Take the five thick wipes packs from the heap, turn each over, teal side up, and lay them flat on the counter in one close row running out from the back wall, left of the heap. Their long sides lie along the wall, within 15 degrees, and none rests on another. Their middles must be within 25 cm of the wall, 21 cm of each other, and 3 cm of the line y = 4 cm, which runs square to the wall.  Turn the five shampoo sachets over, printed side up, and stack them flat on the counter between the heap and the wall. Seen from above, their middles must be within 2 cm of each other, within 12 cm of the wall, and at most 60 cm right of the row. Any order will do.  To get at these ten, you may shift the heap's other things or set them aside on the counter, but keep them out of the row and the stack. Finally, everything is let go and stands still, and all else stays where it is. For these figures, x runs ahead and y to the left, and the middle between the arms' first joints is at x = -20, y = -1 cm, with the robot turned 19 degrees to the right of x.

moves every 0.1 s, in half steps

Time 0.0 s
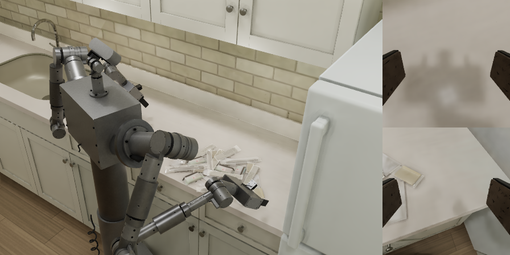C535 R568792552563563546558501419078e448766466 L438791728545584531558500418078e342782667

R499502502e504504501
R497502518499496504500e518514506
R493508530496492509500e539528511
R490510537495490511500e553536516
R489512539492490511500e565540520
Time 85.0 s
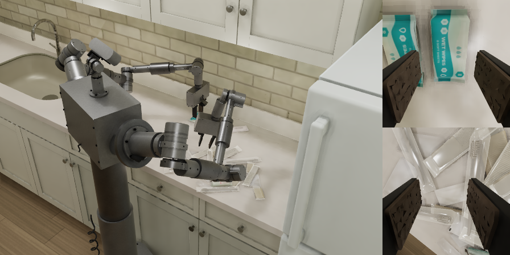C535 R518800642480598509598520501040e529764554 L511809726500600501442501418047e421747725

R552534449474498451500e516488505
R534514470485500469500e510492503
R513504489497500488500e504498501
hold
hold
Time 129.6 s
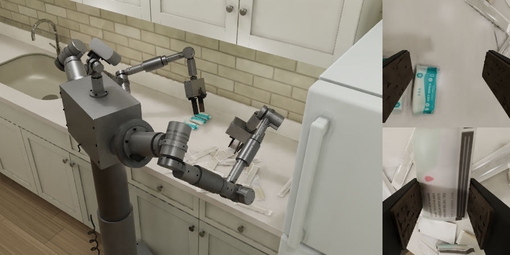C535 R550795637470587540586543472036e536769535 L513793706518586453456464418063e414753726

R487464542526502522500 L529460477467488491500
R487462542529502521500 L529458477467488491500
R485462541529502521500 L529458477465488490500
R483464540526500522500 L529460477465488490500
R484462543526500522500 L529460477467488491500
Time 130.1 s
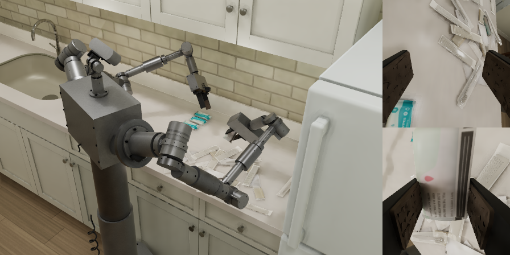C535 R547785648455566560575564485036e531771537 L521781699531566431460444428063e415755723

R484462543528502523500 L530460475467486491500
R482462542528502523500 L529458474465486490500
R483462540526500522500 L526460474465488490500
R483460540526500522500 L526460474467488491500
R482462542526502522500 L526460474467488491500
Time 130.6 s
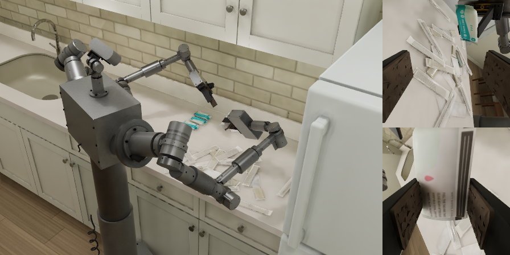C535 R543775659445540574561579503036e524772541 L529770692545539420462427443063e414760718

R481462540528502523500 L526460474465488490500
R481460540528502523500 L526460474464488491500
R479460539526500522500 L526460472466488493500
R479460539528500520500 L526460472467488491500
R481464533524502518500 L520466475471490492500
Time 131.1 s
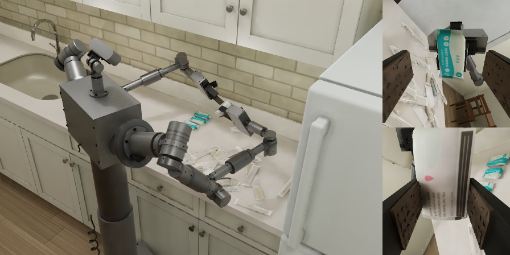C535 R538766669441509581545586523036e517772547 L536760685556509418461416464063e413767709

R480470528520502517500 L515470479475492494500
R480474528510500510500 L518474476485496497500
R479476529 L520478472
R482478524 L518480476
R485482521 L515482479
